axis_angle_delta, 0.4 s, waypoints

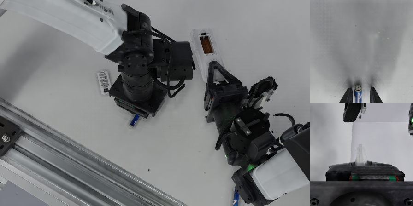R 309 5 97, 76 64 -2, 2 0 100, 22. L 191 112 17, 0 -1 -100, 2 -100 1, 22. Camera -101 -81 703, 42 23 -88, 49 -87 1

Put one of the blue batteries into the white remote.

right position: 0.0 0.0 0.0; gripper: 0.0
left position: -0.3 0.3 -0.6; rotation: 0.75 0.65 -0.15 1.0; gripper: 2.1
